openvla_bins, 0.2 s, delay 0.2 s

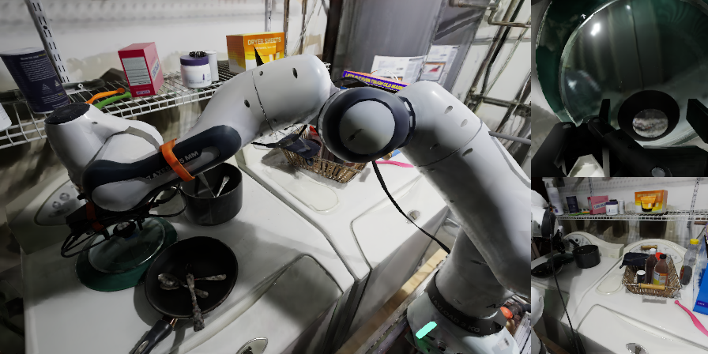R -359 139 660, -9 72 69, -89 25 -38, 74. Camera 557, 3 -81 -58

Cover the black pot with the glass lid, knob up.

128 128 128 128 128 128 214
